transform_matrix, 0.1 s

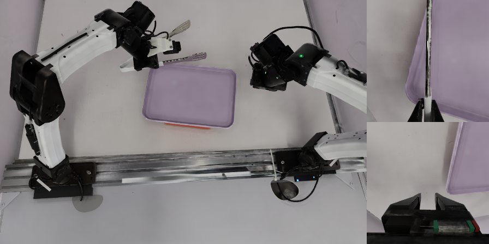R 237 -244 144, 34 6 -94, 17 98 12, 24. L 328 83 128, 7 -36 -93, -100 -9 -4, 5. Camera -151 18 890, 34 -2 -94, -6 -100 0
right matrix: -0.923 0.171 0.344 0.237 0.203 0.977 0.059 -0.244 -0.326 0.124 -0.937 0.144; gripper: 0.024
left matrix: 0.067 -0.995 0.074 0.328 -0.929 -0.089 -0.359 0.083 0.364 -0.044 -0.930 0.128; gripper: 0.005

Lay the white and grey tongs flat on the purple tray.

left matrix: -0.081 -0.997 -0.002 0.284 -0.929 0.076 -0.361 0.060 0.360 -0.027 -0.932 0.135; gripper: 0.000
